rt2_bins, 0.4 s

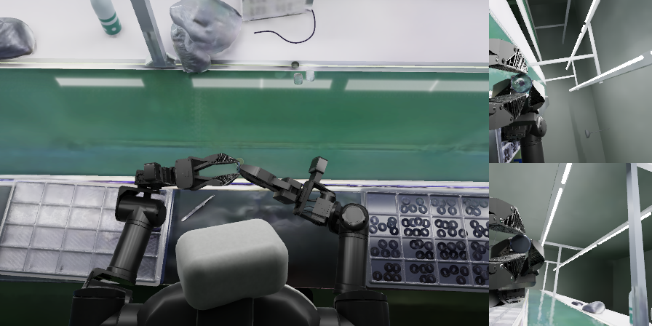R 410 -9 204, 33 89 32, 19 27 -94, 27. L 411 8 207, 5 -97 26, -97 -11 -22, 27. Camera 15 -37 1245, 37 2 -93, 2 -100 -1

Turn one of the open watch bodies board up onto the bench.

0 128 127 127 128 130 128 130 128 127 128 128 128 128 207
